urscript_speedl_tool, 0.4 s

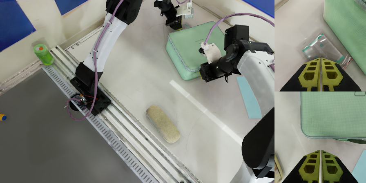R 273 595 360, -12 94 31, 93 1 36, 0. L 230 677 688, 61 78 -10, -16 0 -99, 0. Camera 692, 1 90 43, 100 -1 0

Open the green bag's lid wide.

speedl(in_tool([0.000, 0.000, 0.000, 0.00, 0.00, 0.00]), a=5) # right
rq_move(255) # right
speedl(in_tool([0.002, 0.001, -0.001, 0.00, 0.01, 0.01]), a=5) # left
rq_move(255) # left
